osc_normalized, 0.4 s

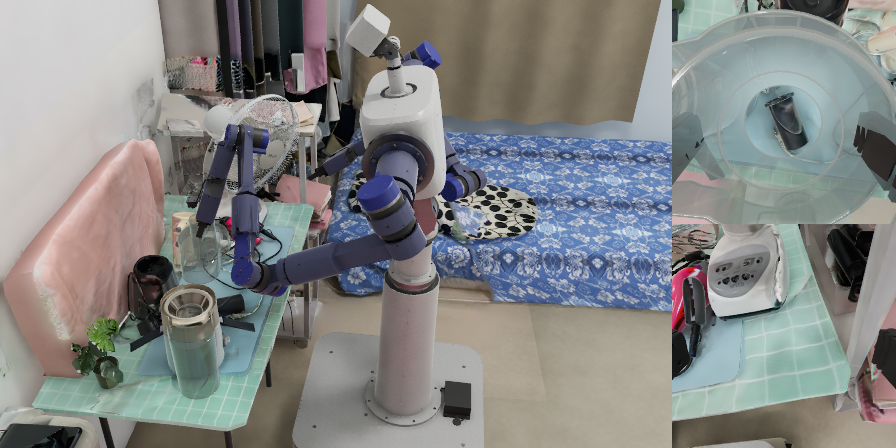R 323 -425 162, 83 6 -56, -9 -97 -23, 82. L 519 153 322, 34 5 -94, 15 -99 0, 66. Base. Camera -65 1635 1388, 13 -82 -56, -99 -15 0

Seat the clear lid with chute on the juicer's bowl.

[-0.002, -0.002, 0.000, 0.000, 0.000, 0.000, -1.00, 0.019, 0.812, -0.053, -0.004, -0.001, 0.301, -0.26, 0.000, 0.000, -0.002]
